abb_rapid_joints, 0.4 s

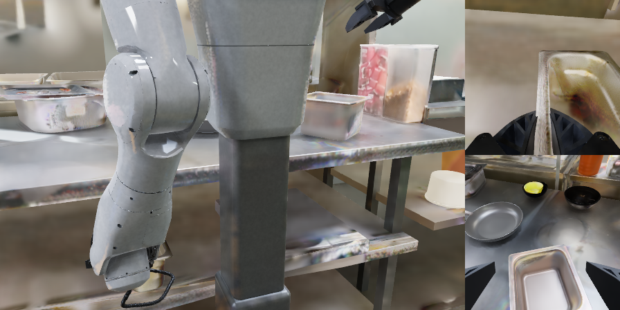R joints 12 57 -7 -129 57 32 49, 255 -404 590, 75 33 -57, 39 -92 -3, 89. L joints 118 -98 -109 -56 4 -33 -18, 214 225 86, 86 -1 -51, 3 -100 8, 14. Camera -618 240 575, 90 -31 -29, -32 -95 0
T_ROB_R: MoveAbsJ [11.6,57.2,-6.7,-129.4,56.5,32.3,48.8], vmax, fine, tool0;
T_ROB_R: g_MoveTo 89.2;
T_ROB_L: MoveAbsJ [117.7,-98.0,-109.4,-56.4,4.2,-32.8,-17.9], vmax, fine, tool0;
T_ROB_L: g_MoveTo 13.8;

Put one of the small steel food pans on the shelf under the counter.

T_ROB_R: g_MoveTo 89.1;
T_ROB_L: MoveAbsJ [116.0,-97.3,-109.5,-53.3,4.3,-34.5,-17.6], vmax, fine, tool0;
T_ROB_L: g_MoveTo 0.0;
